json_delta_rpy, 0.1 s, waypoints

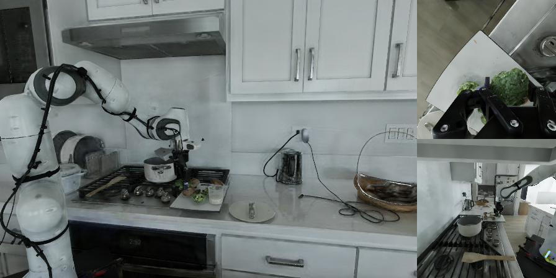R 503 100 118, 2 -1 -100, 9 100 -1, 54. Camera 50 -806 496, 54 82 -16, 83 -55 -1

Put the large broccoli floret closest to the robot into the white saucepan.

{"arm": {"position": {"x": 9.5, "y": 63.0, "z": 63.7}, "rotation": {"roll": 0.6, "pitch": 1.2, "yaw": -0.2}, "grip": 0.61}}
